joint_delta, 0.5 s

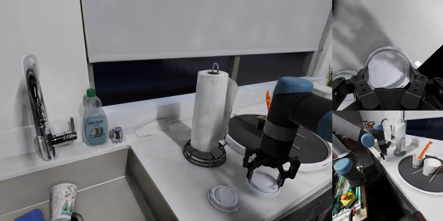R joints -186 -98 138 -130 -90 35, 352 96 58, -1 0 -100, -67 -75 0, 68. Camera 52 552 472, 84 -36 -41, -38 -92 5

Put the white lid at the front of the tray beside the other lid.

R519554530415505520517
